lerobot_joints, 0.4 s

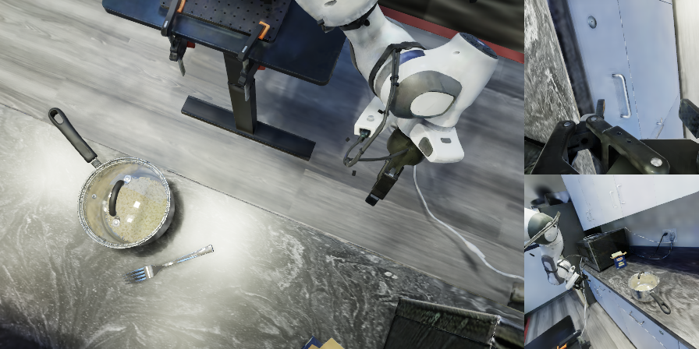R joints 15 48 42 -114 -95 126 45, 415 467 18, 54 -8 -84, -81 23 -55, 79. Camera 653 296 823, -23 -8 -97, -34 94 0
{"j1.pos": 15.5, "j2.pos": 48.4, "j3.pos": 42.4, "j4.pos": -113.8, "j5.pos": -94.6, "j6.pos": 125.6, "j7.pos": 44.9, "grip.pos": 90}

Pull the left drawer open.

{"j1.pos": 19.6, "j2.pos": 57.7, "j3.pos": 35.3, "j4.pos": -107.1, "j5.pos": -115.2, "j6.pos": 129.6, "j7.pos": 50.5, "grip.pos": 58}
